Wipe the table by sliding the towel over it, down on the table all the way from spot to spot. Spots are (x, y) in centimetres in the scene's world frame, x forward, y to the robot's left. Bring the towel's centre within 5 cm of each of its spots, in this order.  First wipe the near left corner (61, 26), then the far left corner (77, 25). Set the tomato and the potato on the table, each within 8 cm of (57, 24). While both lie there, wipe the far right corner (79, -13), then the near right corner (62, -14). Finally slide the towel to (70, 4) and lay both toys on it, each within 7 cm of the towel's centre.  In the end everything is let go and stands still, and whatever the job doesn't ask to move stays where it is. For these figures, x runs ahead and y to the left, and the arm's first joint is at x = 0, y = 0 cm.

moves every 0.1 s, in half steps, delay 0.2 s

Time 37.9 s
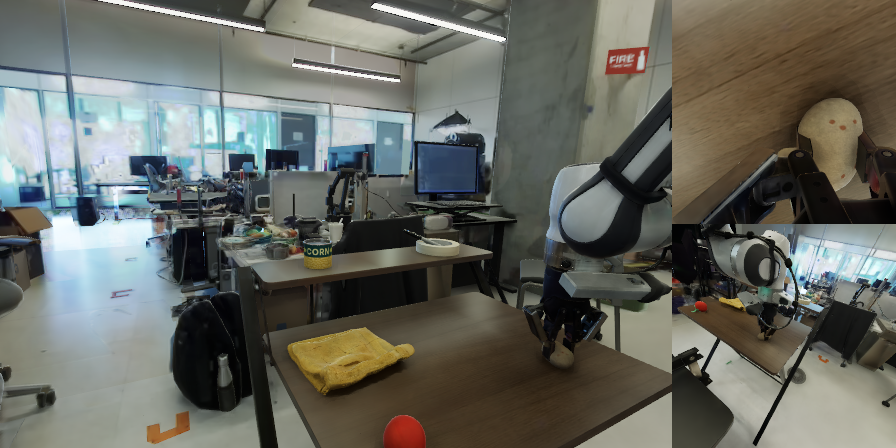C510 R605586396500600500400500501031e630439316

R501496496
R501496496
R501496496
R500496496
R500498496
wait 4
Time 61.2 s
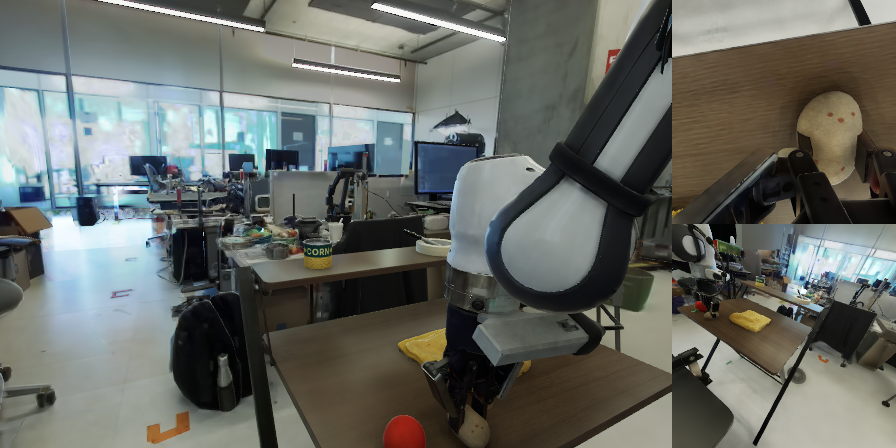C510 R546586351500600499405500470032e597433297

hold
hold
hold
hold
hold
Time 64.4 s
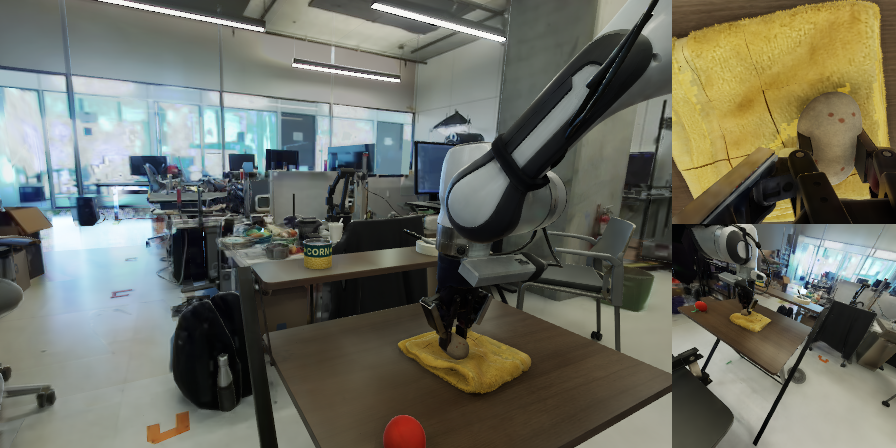C510 R555580392501600501407501463044e606446310

R500500504495494502515
R499498504497496501506
R497496501
R496496499
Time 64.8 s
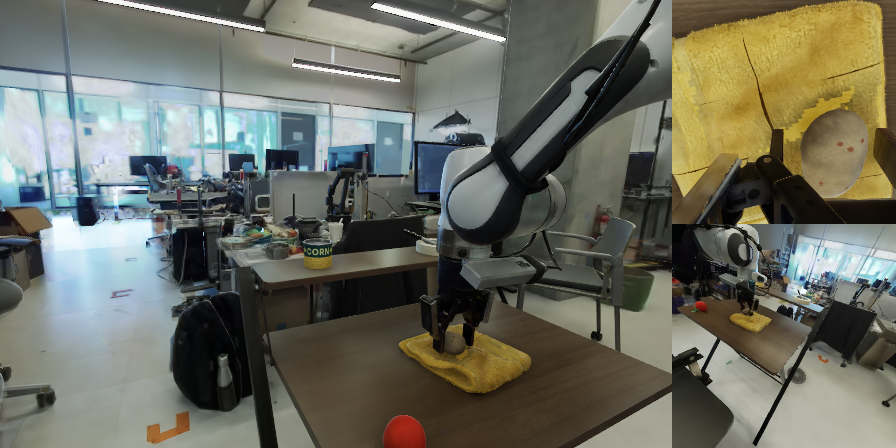C510 R555581392500600500408500461064e606447310

R497498497
R500500496
hold
hold
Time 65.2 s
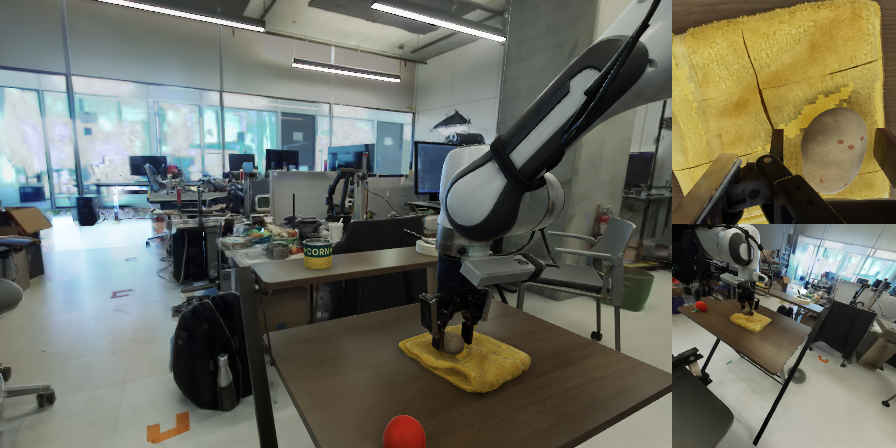C510 R555580392500600499408500460064e606447311

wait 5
R501488498
R501476498
R500448496
R499420493
R487402469498502499527
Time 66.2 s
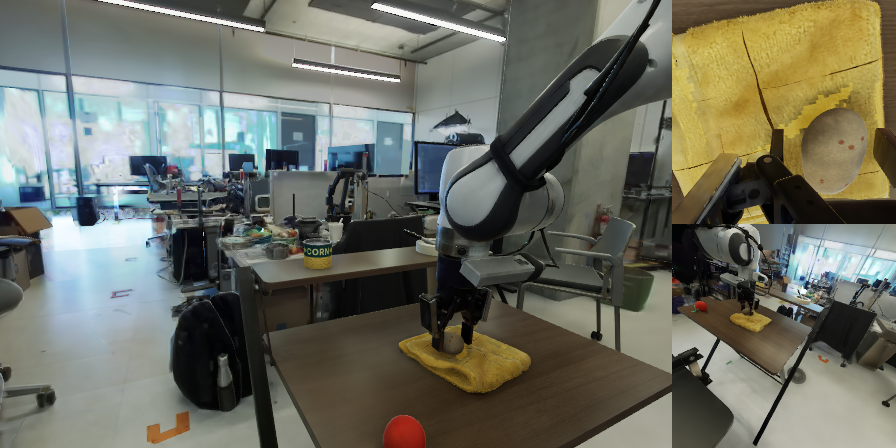C510 R554580393500600500408500460064e606446310

R476396443498502499527
R453412401498502499525
R436430369498504499515
R428452346496506499507
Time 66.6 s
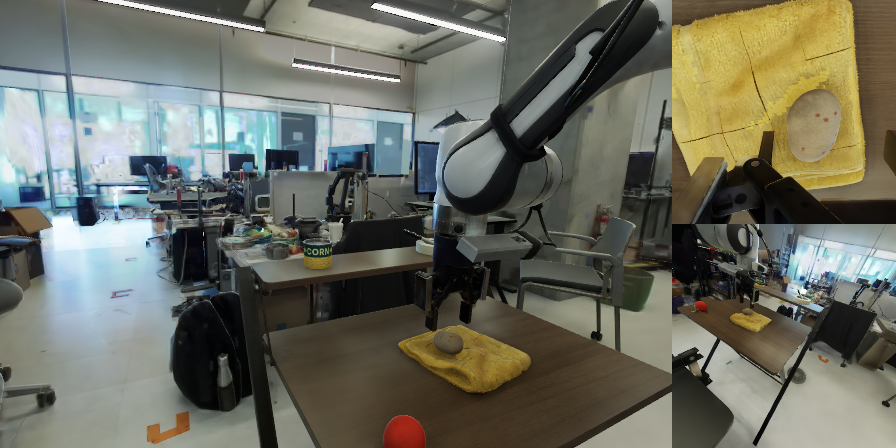C510 R548567388499600500409499458087e605438305

R424468340498506499500
R426480347502506501500
R429486355504506501500
R437496371504508501500
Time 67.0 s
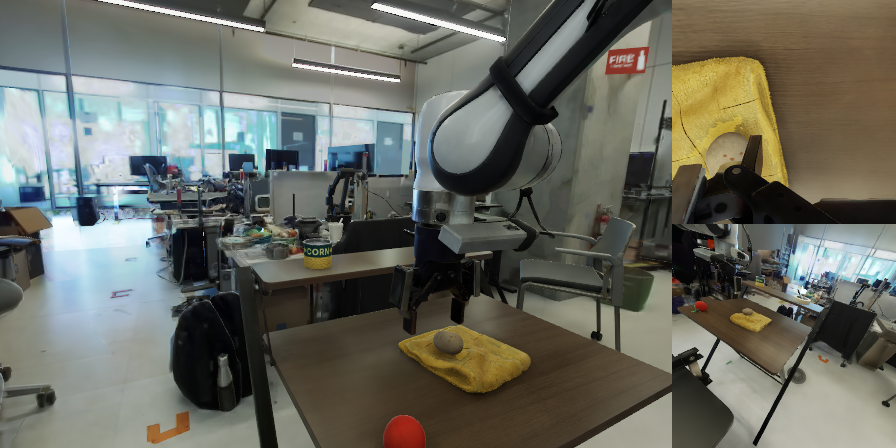C510 R536564368501600497409500458091e601431298

R445502385504508501500
R457514409504506501500
R466524428504506501500
R479530455506506502500
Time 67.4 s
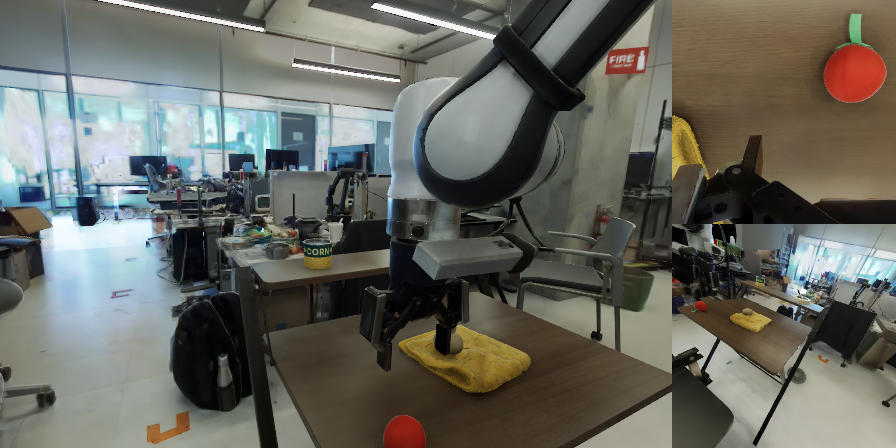C510 R525566349501600497409500458091e596428292

R488536476506506502500
R494534493506506502500
R499530504506506502500
R498518510506506502500
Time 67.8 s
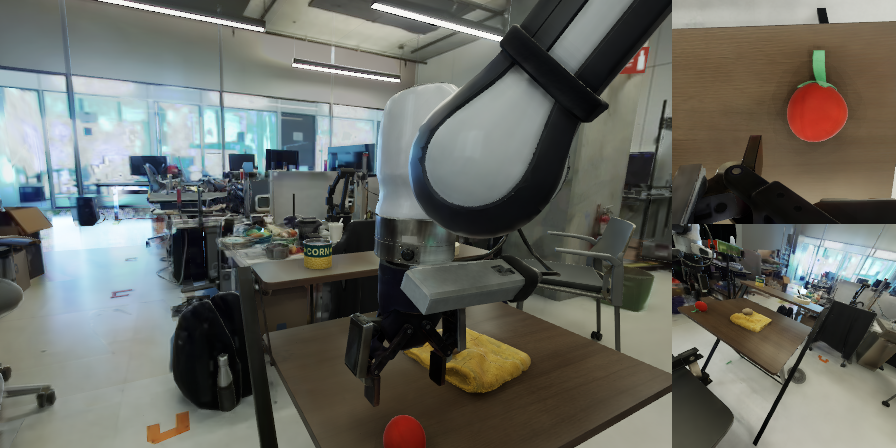C510 R523571341501600497409500458091e593428289

R496508511506504502500
R496502511506504502500
R494498510506504502500
R494498510506504502500
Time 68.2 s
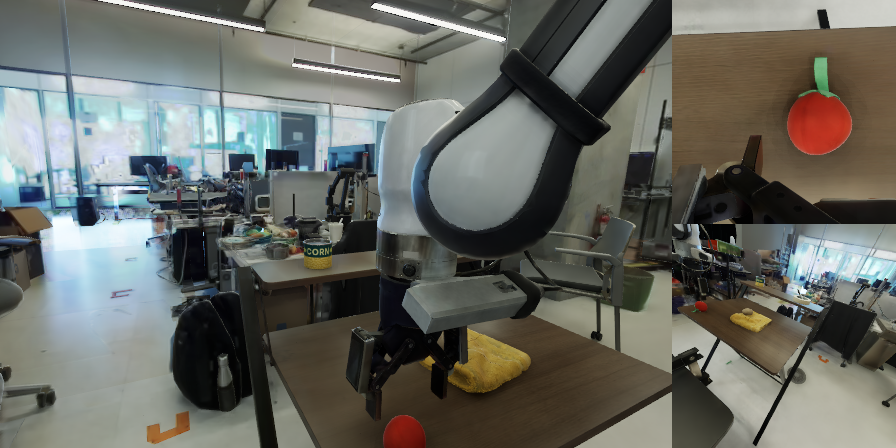C510 R523573341501600497409500459091e592430290

R494498510506504502500
R496500509504504501500
R498500506
R500502504
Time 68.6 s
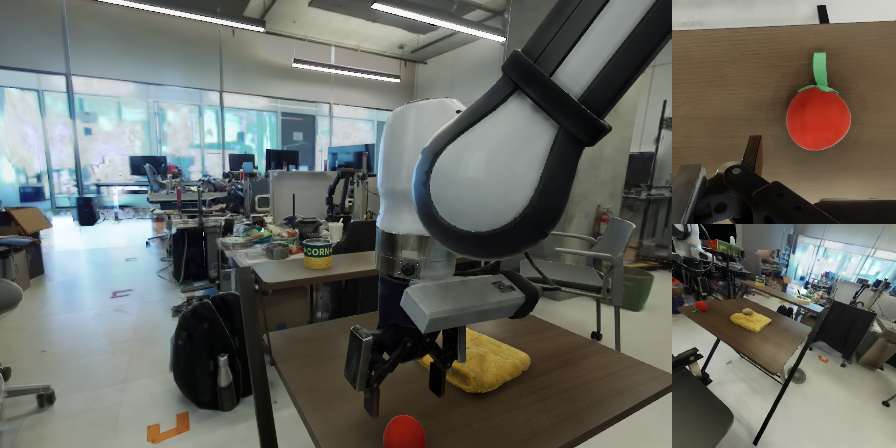C510 R522573342500600498408500460091e592430290

hold
hold
hold
hold
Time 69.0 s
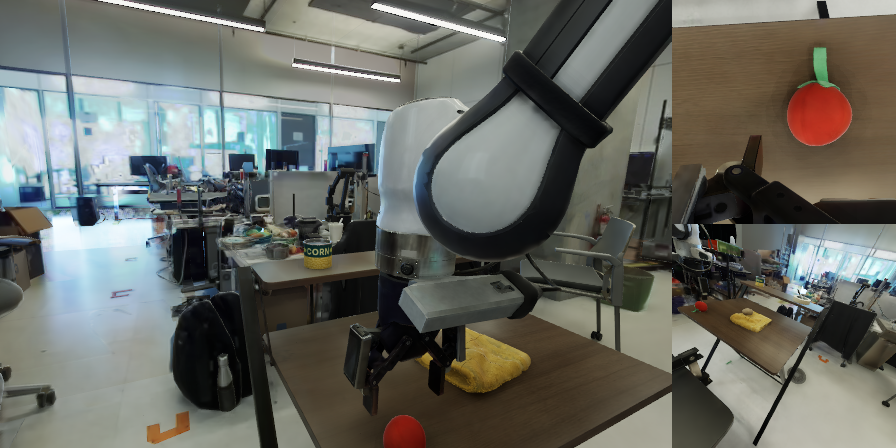C510 R522573342500600499408500461091e592430290

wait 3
R498510499
R500522500
R500540500
R500554500
R499556502
R497552503
R494538504
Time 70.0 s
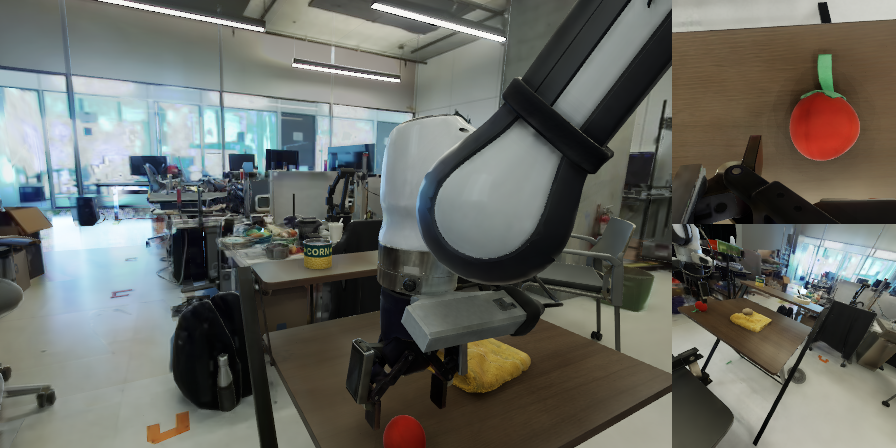C510 R523579341500600498408500460091e591433291

R493526506
R493514506
R493506506
R493500506503500499460
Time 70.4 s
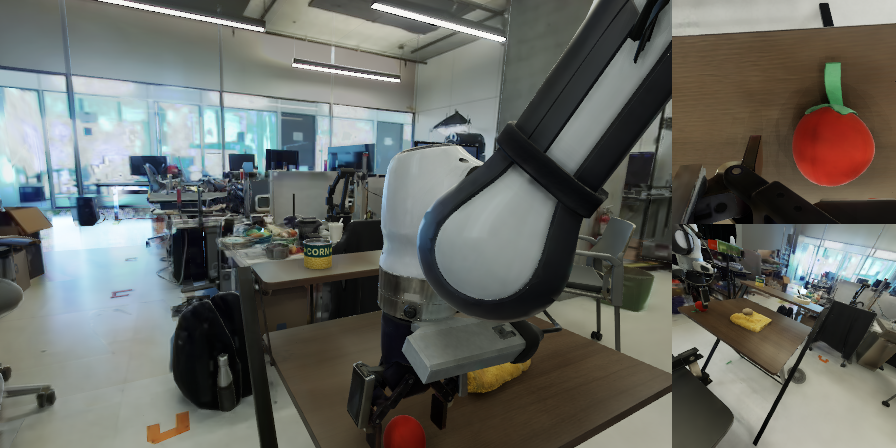C510 R523584341500600498408499460091e589437292

R494500504503500499460
R495500502502500501460
R497500503502500501460
R499500504500500500460
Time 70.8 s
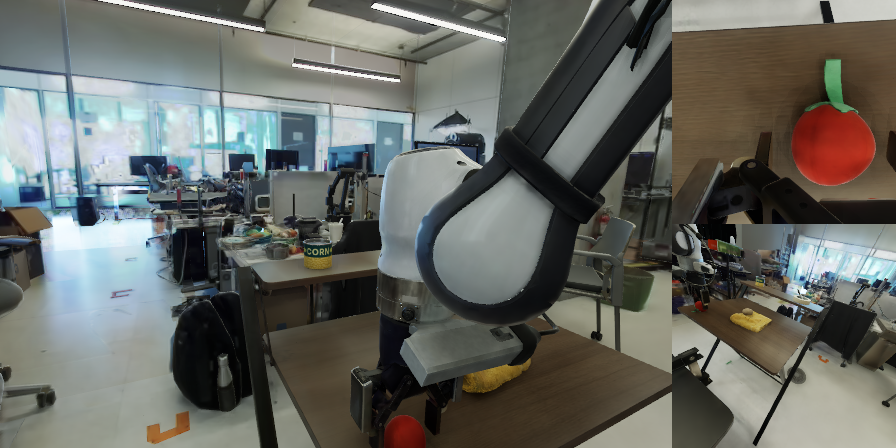C510 R523584342500600499408500460069e589437292

R499500502500500500460
R499500502500500500460
R500500500500500500460
R500500500500500500460
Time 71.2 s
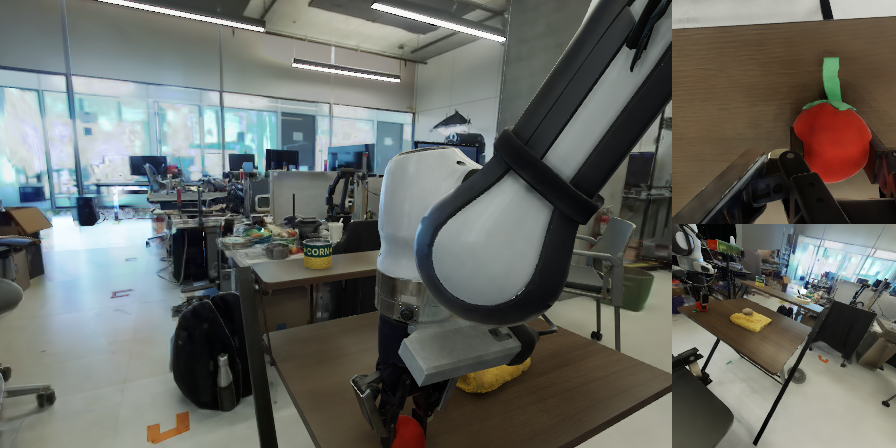C510 R523584342500600499408500460041e589437292

R501500498500500500460
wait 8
R500486500
R500472500
R502438501500502500490
R503404499500504500490
R515380510499510497490
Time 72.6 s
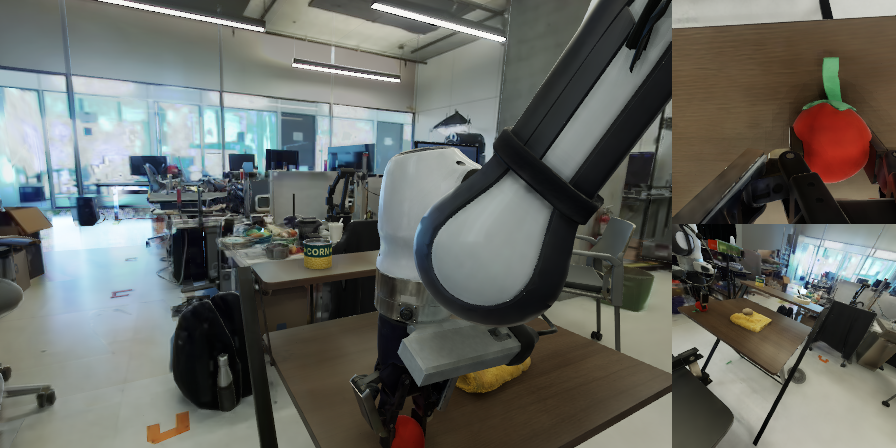C510 R522583342500600500408499460041e589436292

R535370516497516497490
R567384548495522496490
R594406577494526498490
R615438605492530499490
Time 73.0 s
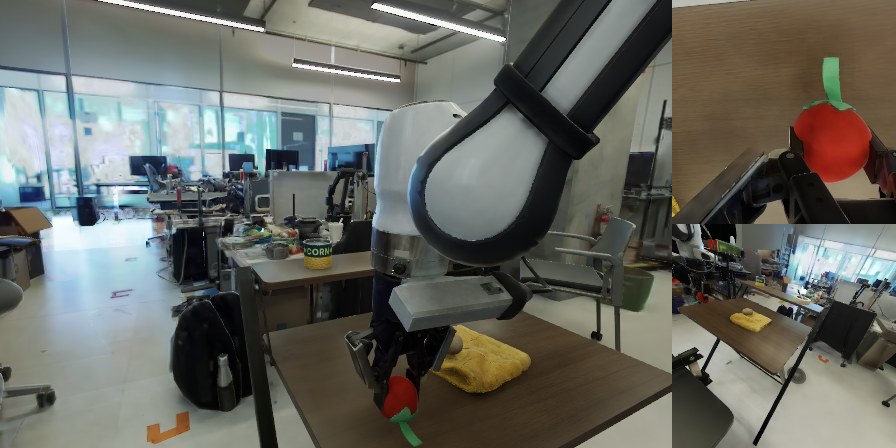C510 R522569348499600502406500466041e593430291

R626462620492530499490
R624480625491530501490
R614488630491526501490
R602492632492526503490
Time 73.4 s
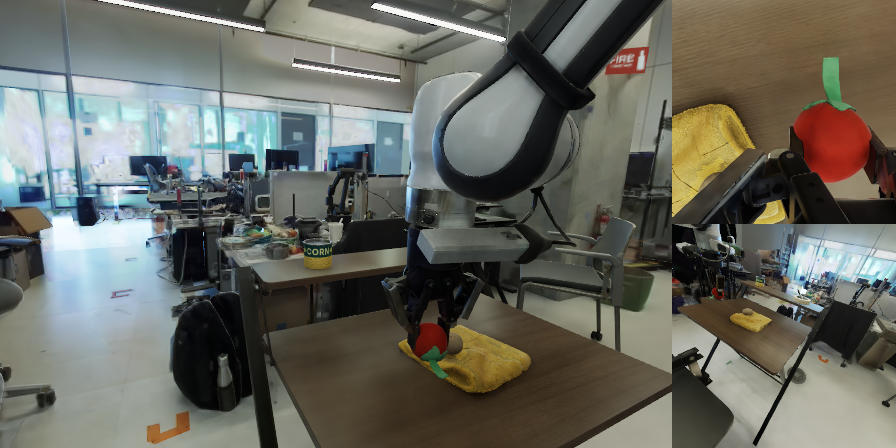C510 R540562367501600503402501483041e600426294

R594498635492524503490
R583512631492522503490
R577522626492520503490
R562542609491518505490
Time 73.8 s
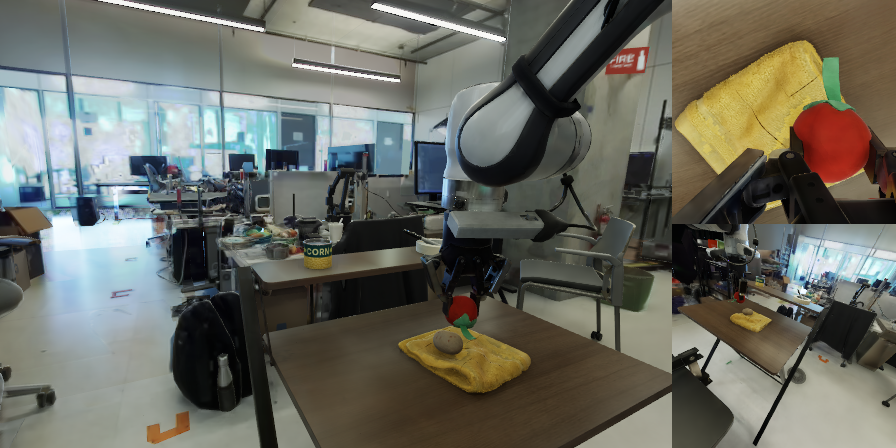C510 R557560388502600503400502498041e606430301

R549560593491516505490
R525576562491512505490
R507586537493510506490
R493580517493506506490
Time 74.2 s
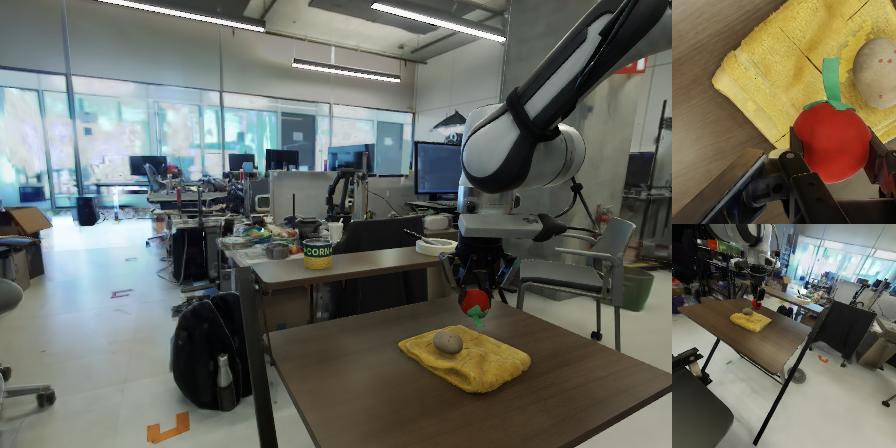C510 R568566403502600502400502510041e609439308

R488568508494502504490
R488546508496502505490
R487528510498502506490
R487512510498502506490
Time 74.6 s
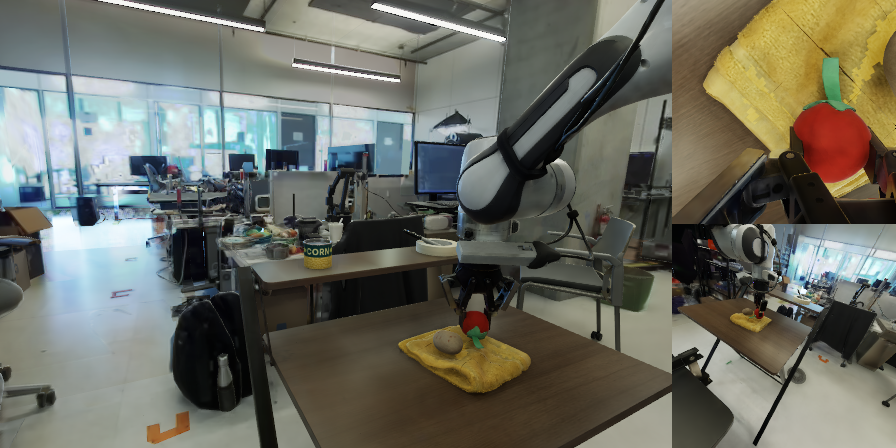C510 R568578404503600500401503511041e608448312

R490502509498502506490
R491500505498502506532
R492500503498502506532
R493502501498502506532
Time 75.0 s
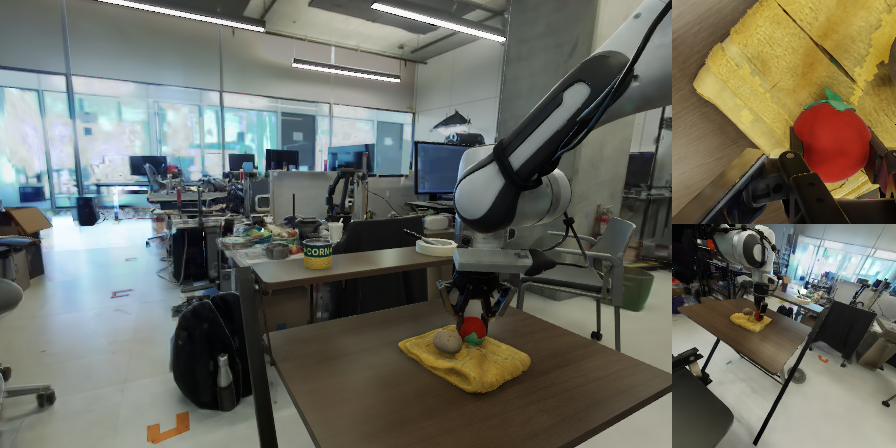C510 R568579405502600501401502511041e608450312

R496502500498502506524
R497502501497500503515
R500500500497498503506
hold
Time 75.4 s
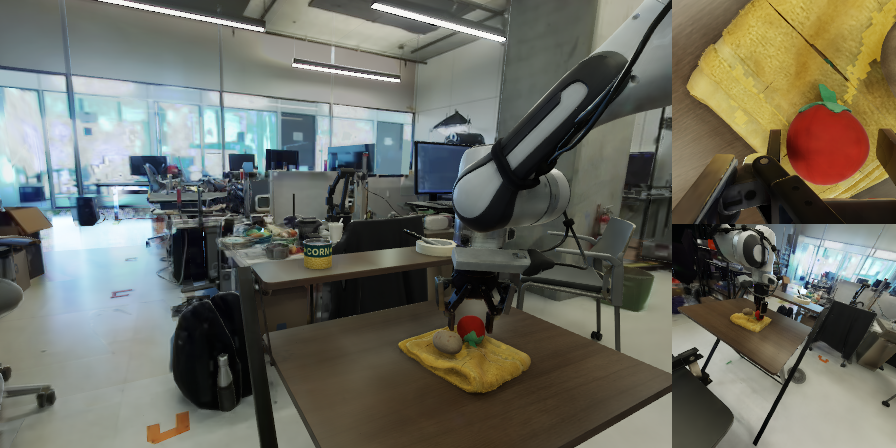C510 R567579405501600500401501513073e608451313

hold
R501498496
R500498496
R498498495
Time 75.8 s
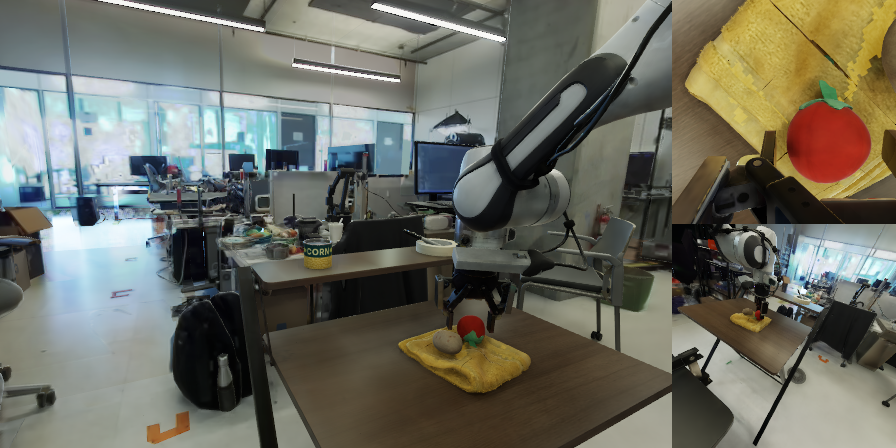C510 R567579405500600500401500512073e608451313

hold
hold
hold
hold
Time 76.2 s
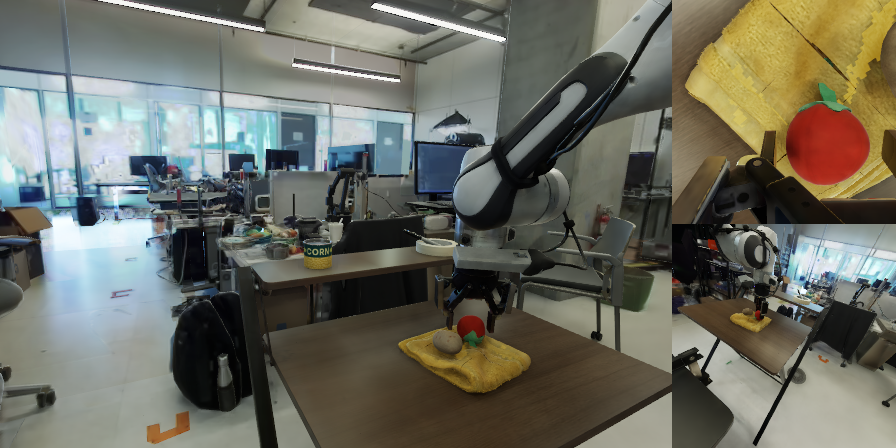C510 R567579405500600499401500512073e609451313

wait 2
R502484501
R502472501
R503438499501498498500
R503408497501494498500
R506378491501470498518
R510360485501448498518
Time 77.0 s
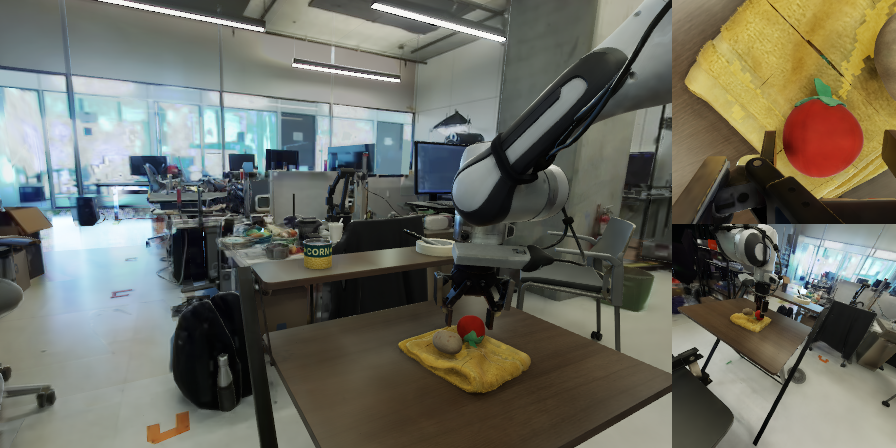C510 R566575406499600499401499511073e609448312

R515364474499438497515
R522374468500436496506
R523396464500444496500
R522418466500450496500
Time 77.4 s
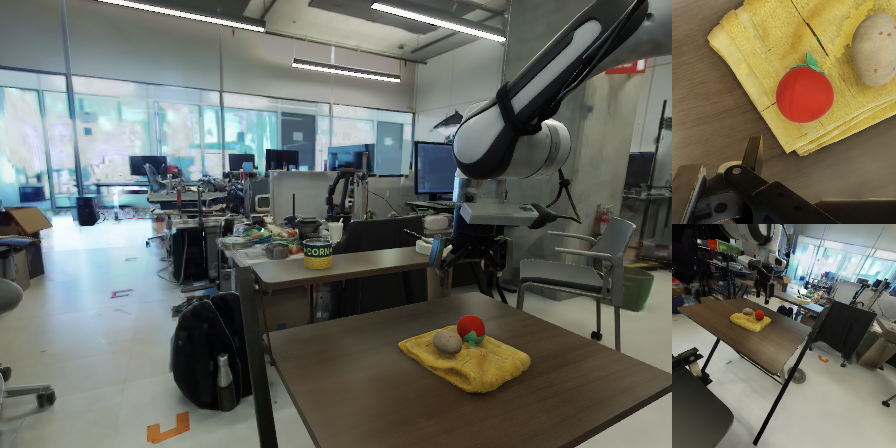C510 R565556407498600500401498485090e611439310

R522442468500464496500
R519460473500472496500
R518478477501484496500
R516488481501490496500
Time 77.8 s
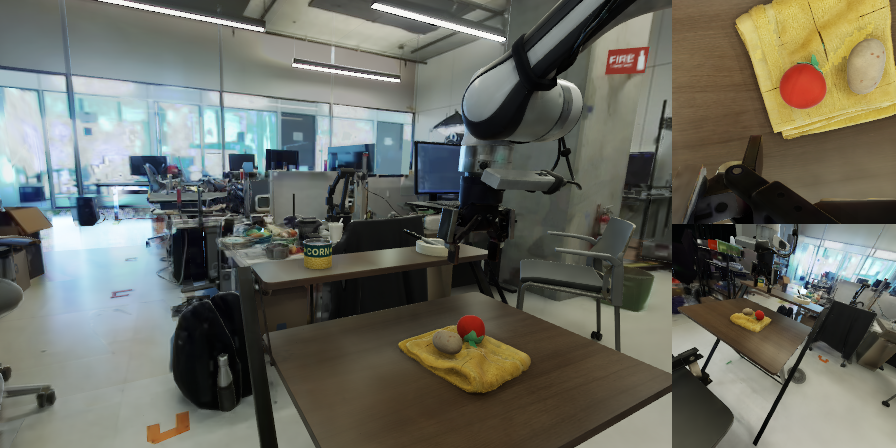C510 R566545405498600499407498465090e614432307

R516494483502494494500
R514494486502496494500
R513494488
R513492490
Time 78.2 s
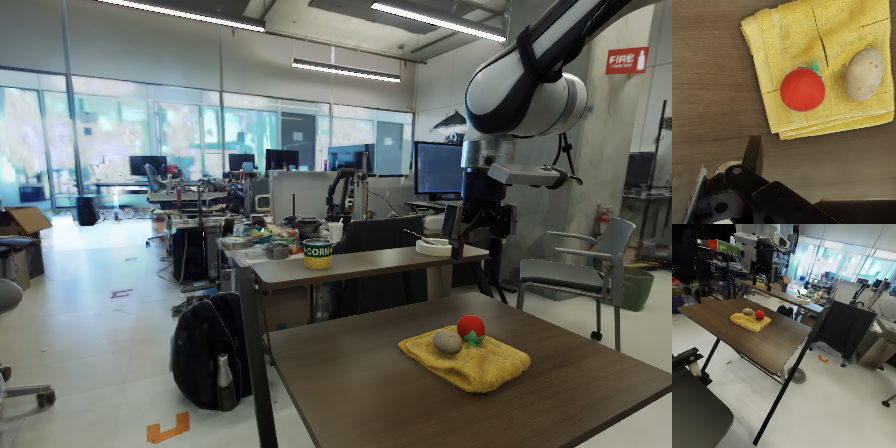C510 R567545404499600498408498461090e615430306

R510492491
R507494494
R503496497
hold
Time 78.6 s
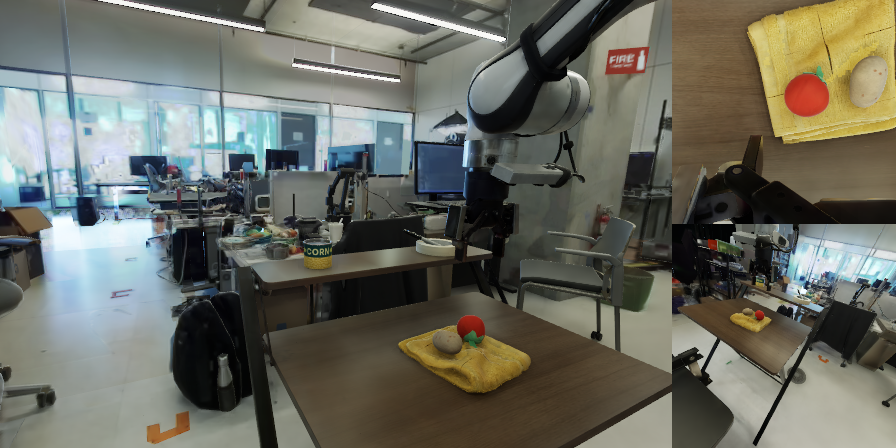C510 R568544403501600498409500459090e616429306

R499502504
R498504506
R496504505
R496502505
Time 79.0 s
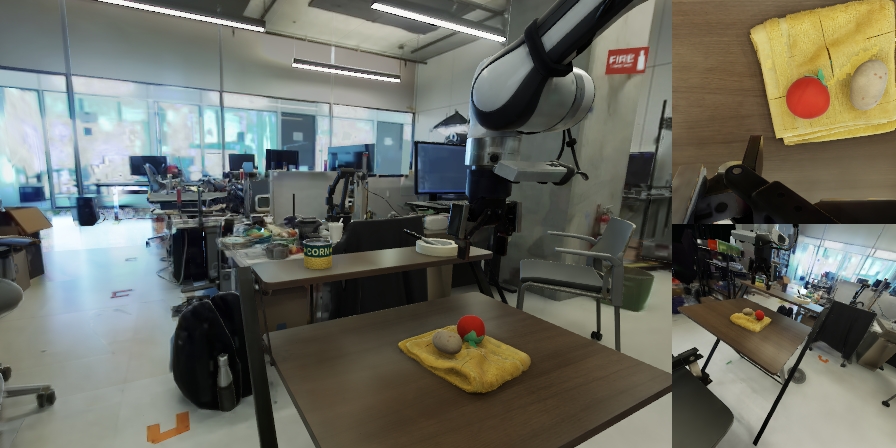C510 R569543402501600499409500459090e616427305

R496502505
R499502504
R499502504
R499502504
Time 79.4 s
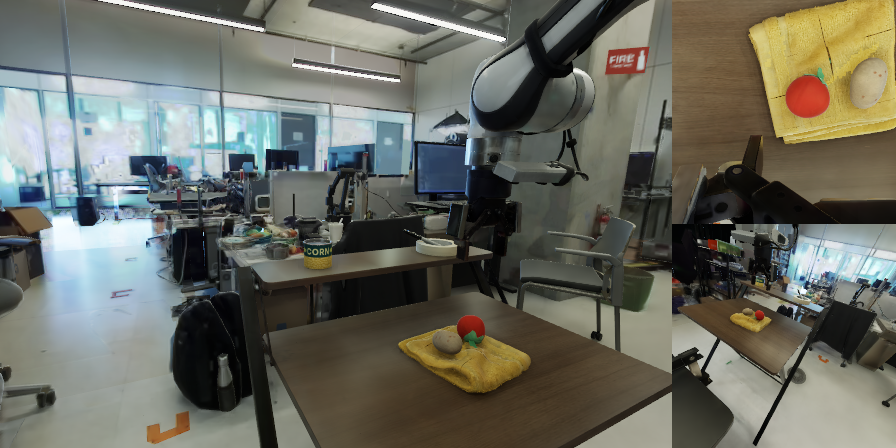C510 R568543402501600499408500460090e616427305

R499502504
R499502504
R499502504
R499502504
R499502504
R499502504
R499502504
R499502504
R499502504
R499502504
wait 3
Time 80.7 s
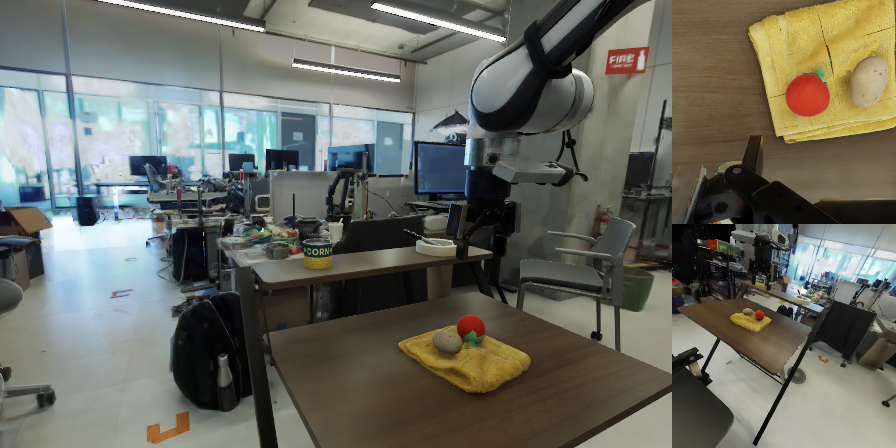C510 R568544403501600500408500460090e616428305

hold
hold
hold
hold
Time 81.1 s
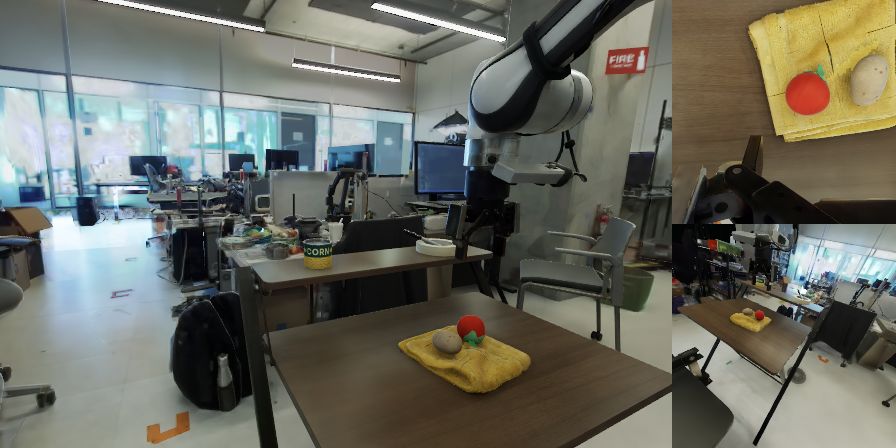C510 R568544403501600500408500460090e616428305

done
